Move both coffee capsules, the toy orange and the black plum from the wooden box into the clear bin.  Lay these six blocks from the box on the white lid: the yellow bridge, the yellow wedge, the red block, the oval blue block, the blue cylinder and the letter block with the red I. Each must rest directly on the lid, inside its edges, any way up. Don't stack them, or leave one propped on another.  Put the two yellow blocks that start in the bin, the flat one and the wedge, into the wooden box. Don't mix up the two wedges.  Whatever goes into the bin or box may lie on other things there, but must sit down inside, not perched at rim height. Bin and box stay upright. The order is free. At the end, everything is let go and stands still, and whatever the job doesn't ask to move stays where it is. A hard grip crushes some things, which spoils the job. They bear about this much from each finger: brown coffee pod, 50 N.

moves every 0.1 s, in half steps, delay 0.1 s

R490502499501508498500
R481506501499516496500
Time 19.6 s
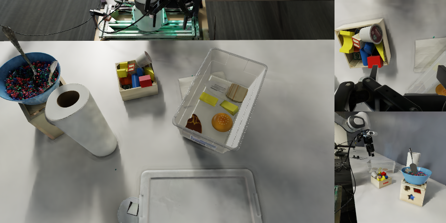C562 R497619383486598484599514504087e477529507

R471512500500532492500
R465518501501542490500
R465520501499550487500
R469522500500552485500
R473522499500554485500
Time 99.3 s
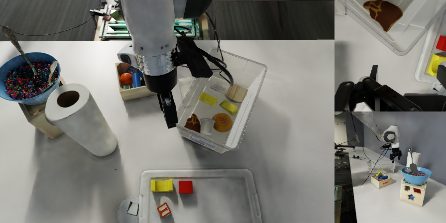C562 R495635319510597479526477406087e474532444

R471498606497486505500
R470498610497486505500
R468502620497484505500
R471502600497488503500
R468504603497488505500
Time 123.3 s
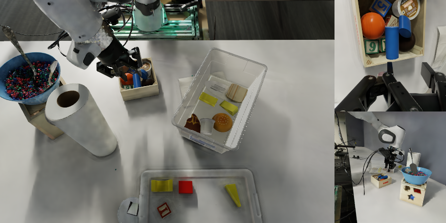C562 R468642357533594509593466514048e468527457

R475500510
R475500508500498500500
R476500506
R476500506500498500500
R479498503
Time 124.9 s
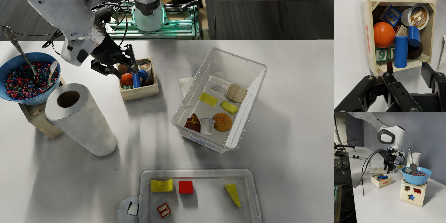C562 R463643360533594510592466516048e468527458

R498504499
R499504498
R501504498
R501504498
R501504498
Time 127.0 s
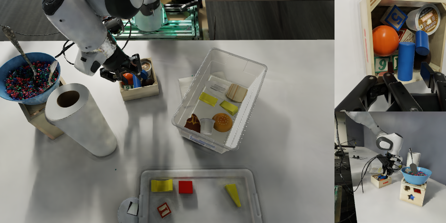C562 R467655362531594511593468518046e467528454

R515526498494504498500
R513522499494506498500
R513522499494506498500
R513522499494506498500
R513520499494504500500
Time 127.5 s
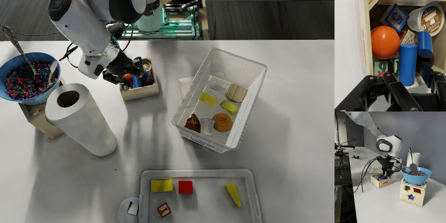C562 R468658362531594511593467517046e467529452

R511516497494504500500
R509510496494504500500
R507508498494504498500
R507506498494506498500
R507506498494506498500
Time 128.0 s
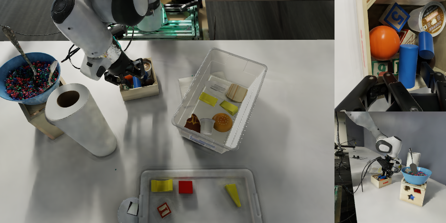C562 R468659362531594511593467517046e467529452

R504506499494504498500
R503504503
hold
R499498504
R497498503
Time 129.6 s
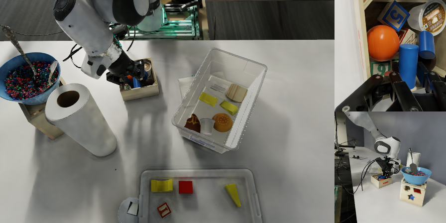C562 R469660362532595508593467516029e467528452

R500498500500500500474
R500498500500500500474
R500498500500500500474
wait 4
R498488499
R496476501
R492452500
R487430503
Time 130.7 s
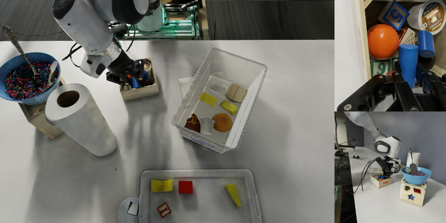C562 R469658362532595507593468517026e468528455

R485416500
R485412500
R487438501
R489464501
R491486502505500503490
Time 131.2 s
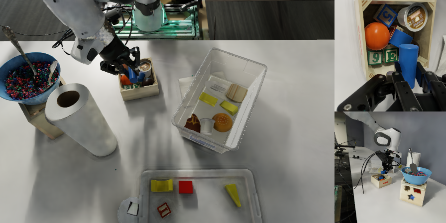C562 R467645362533594505593467518026e469526461

R492498500508500502490
R492502500508500502490
R492502498507502504490
R493502494
R496502493
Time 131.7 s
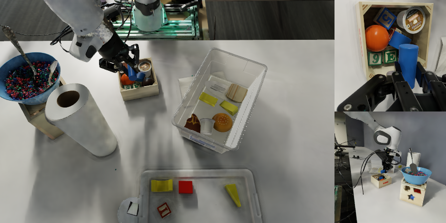C562 R467644363531595507593468517026e470526461

R500504494
R502504494
R503502497
hold
hold
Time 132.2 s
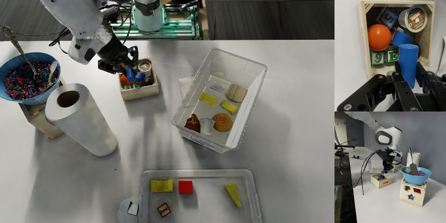C562 R466645362531595508593468516026e469526460

hold
hold
hold
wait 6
R509484482496496501490
R519472460491494502490
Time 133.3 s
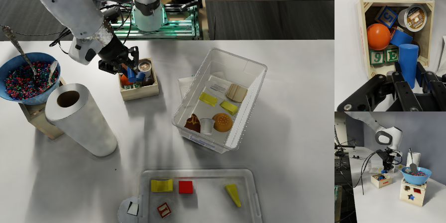C562 R467645361531595508593468516026e469526460

R530466436489488503490
R538466419486486505490
R543472410484484504490
R533486424489488503490
R531500417486486505490
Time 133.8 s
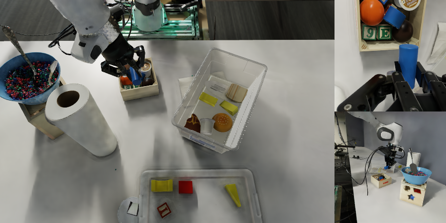C562 R473637351528596503592472526026e470527458

R531508407484486506490
R537512394479482507490
R533512407482484505490
R534516406481482507490
R533518401479480509490
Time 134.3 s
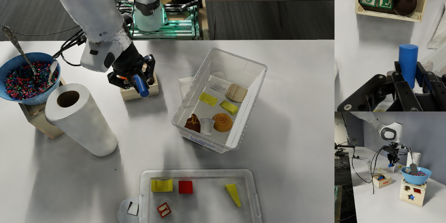C562 R479636338524597497591479537026e470529452

R537518392475476510490
R533518409480480505490
R535520408479478507490
R534522404477476508490
R539524394474472512490
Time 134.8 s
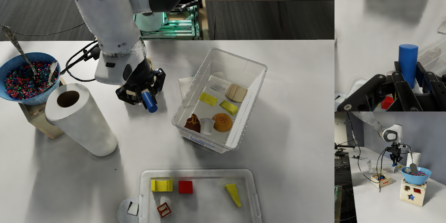C562 R484637326518598489587489547026e470531445

R544528390474470512490
R547530386474470514490
R547532388474470512490
R545532386474470514490
R545534386475470514490
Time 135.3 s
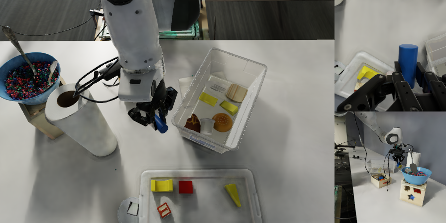C562 R492640309511597477578507563026e471537435

R545534388475472514490
R545536386475472514490
R543538385475472514490
R544538383477472517490
R536532406482478512490
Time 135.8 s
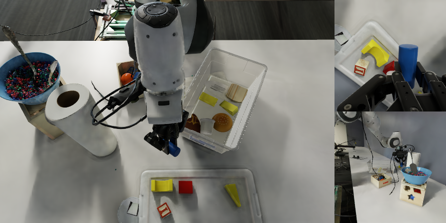C562 R499644293504594466565523572026e474545425

R536532406482480512490
R537534400482480512490
R542536391480478513490
R538534407483480510490
R541540403483480510490
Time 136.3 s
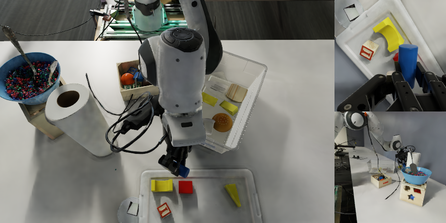C562 R504649280499591459555535576026e478554416

R540542399482480512490
R544542392482480512490
R537536409485484508490
R536538414488486507490
R530538421488488507490
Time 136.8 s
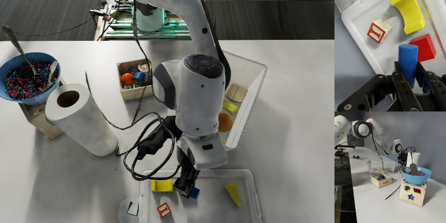C562 R511654268497588453545543578026e482566408

R525536424490488506490
R521530439493490504490
R514534450495492503490
R508534461495494503490
R506534469497494503490
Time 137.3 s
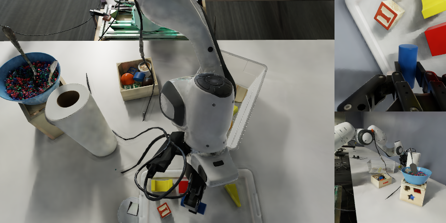C562 R514658260496586450541547578026e485577404

R505534472498496501490
R504526476
R503524480
R500526484
R500528485
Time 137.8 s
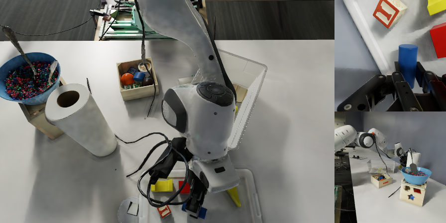C562 R514662258496586449541548578026e486581402

R501528488
R501522488
R501516488
R502512486
R502510486
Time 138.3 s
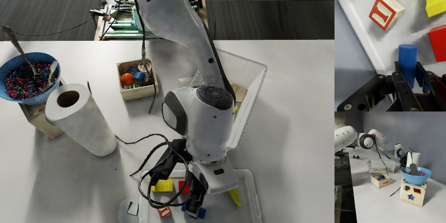C562 R514664258495586450540548578026e486583402

R501510488498496499517
R500510492498496499517
R502506494498498499517
R501502496498498499510
hold
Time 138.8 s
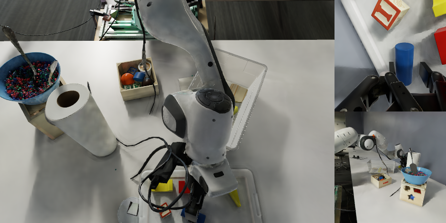C562 R514665257495586449539549578043e486585401

hold
hold
hold
hold
hold
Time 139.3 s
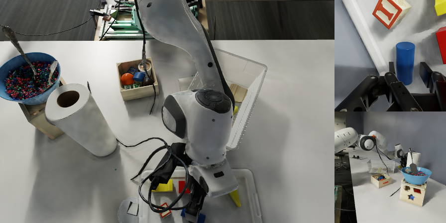C562 R514665256496585448538549578043e486585401

hold
R501502504
R501502504
R501502504
R501502504
R501502504
R499502504
R501502504
R499502504
R499502504
R501502504
R499502504
R499502504
R501500504
R499502504
R499502504
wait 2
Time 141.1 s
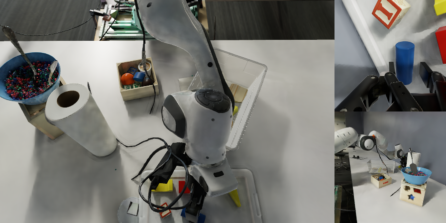C562 R515665257496585448539549578043e486585401

hold
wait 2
R501480513
R502460523
R500430525
R499398518501502498500
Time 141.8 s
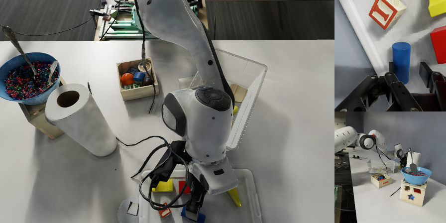C562 R515664259496586449538548579043e485580403

R485378540504500499521
R472372567511500499521
R461394591515498500518
R455414604516498500508
R456434608516496500500
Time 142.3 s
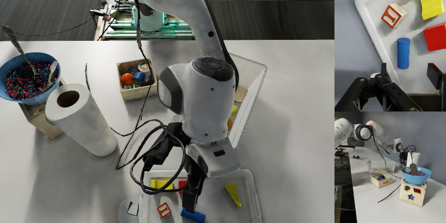C562 R511647267497588453539545581064e483565409

R468454589515496500500
R470460587515496500500
R470464589516496500500
R466462594516494500500
R473462576512496501500
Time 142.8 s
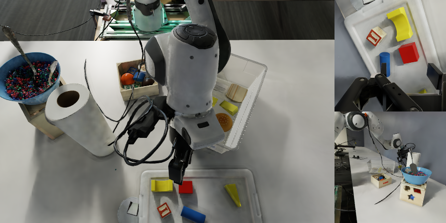C562 R504643283498592462537536585064e478551418

R471460577513496499500
R471462583515494500500
R467462591516494500500
R472464571512494501500
R472464573515494500500
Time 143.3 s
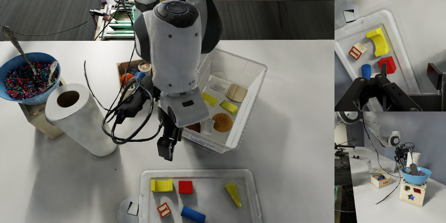C562 R499641296499595470536529589064e475543426

R472466580515494500500
R468468587517494498500
R474468567513494499500
R471468571512494501500
R471470575514494502500
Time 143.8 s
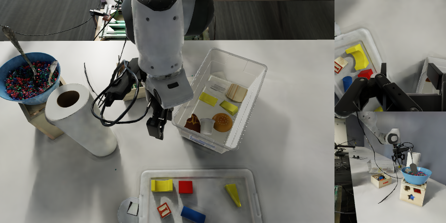C562 R493640310501598480534519592064e473537434

R469472585516494500500
R474472565513494499500
R472472567513494499500
R471474571513494499500
R468478580515494500500
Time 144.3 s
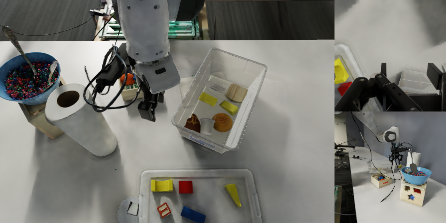C562 R487640324502599490532509594064e472533442

R475476564510494501500
R472478565510494501500
R471480569512494501500
R466482580515494500500
R471480561510494501500
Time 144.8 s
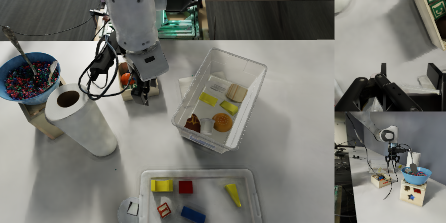C562 R482641339503600500529499596064e472529450

R469482562508494500500
R468486566508494500500
R463490577510494501500
R467486560508496500500
R471488554506496500500
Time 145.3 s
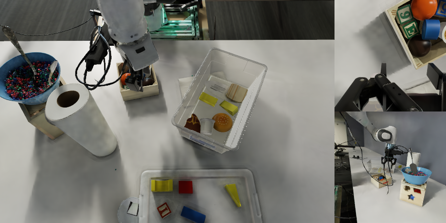C562 R476643354504599509527490596064e472527457

R473488547
R476490543504496501500
R477490537
R481488526
R483486516501498502500
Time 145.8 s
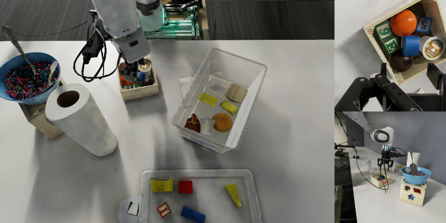C562 R472646364505599513526486596064e473526462

R485486508
R486486505
R487486503
R487486503498496501500
R487486501
